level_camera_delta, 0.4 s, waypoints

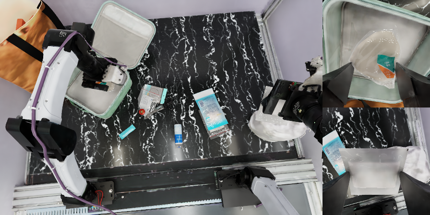R 360 517 133, 14 77 63, 98 -3 -18, 85. L -237 645 263, 25 97 -5, -26 1 -97, 69. Camera 768, 0 97 23, 100 0 0

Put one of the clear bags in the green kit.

R539480472504516503493 L489539501497499501459
